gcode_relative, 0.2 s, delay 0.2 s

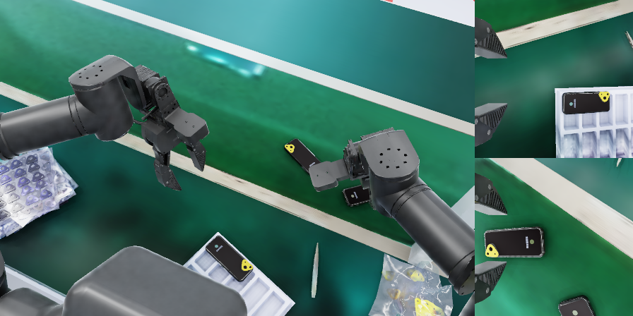R 588 -201 50, 22 -20 -95, 81 59 6, 64. L 410 186 113, -10 -29 -95, -94 33 0, 61. Camera 39 -107 972, 46 21 -86, 42 -91 0

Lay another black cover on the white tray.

T1 G91 G1 X0.0 Y0.3 Z0.4 A0.0 B0.2 C-0.1 S63.7
T2 G91 G1 X0.0 Y0.0 Z0.0 A0.0 B0.0 C0.0 S62.4
